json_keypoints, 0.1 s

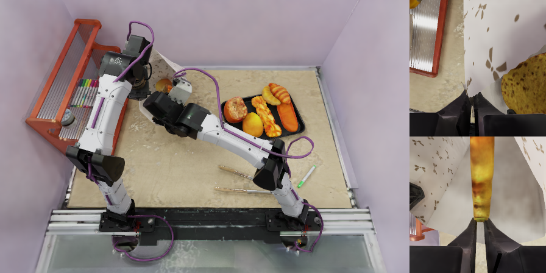R 319 172 257, 77 29 -57, -7 -85 -53, 8. L 363 243 294, 49 20 -85, 17 -98 -13, 4. Camera -155 24 977, 47 -1 -88, -1 -100 0
{"right": {"points": [226.8, 137.4, 325.8, 320.0, 183.8, 264.5, 317.9, 160.1, 249.8]}, "left": {"points": [304.9, 219.5, 396.2, 365.3, 231.5, 292.5, 361.2, 255.1, 295.7]}}

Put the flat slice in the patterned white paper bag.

{"right": {"points": [238.8, 140.1, 314.0, 331.5, 181.8, 249.5, 330.1, 164.5, 239.5]}, "left": {"points": [304.7, 219.6, 396.2, 364.9, 233.5, 292.8, 361.5, 253.0, 295.4]}}
